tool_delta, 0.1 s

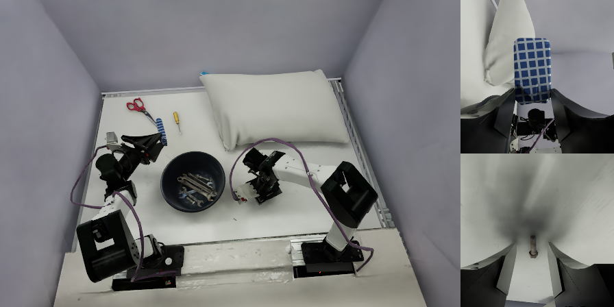R 140 953 346, -8 99 -6, -50 1 87, 45. L -253 764 460, 42 5 91, 4 -100 3, 51. Camera 969, -1 88 47, 100 1 0

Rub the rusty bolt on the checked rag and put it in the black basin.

R500500500500500500501 L500500500500500500460
